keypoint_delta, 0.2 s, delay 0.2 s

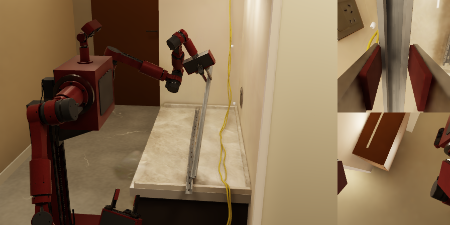R -161 820 1318, 23 -87 43, -88 0 47, 85. L 214 562 2083, 49 85 17, -86 44 27, 23. Camera 829, 0 34 94, 100 0 0

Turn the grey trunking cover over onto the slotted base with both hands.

R500502501504500496496500501 L514527450484505485446532495
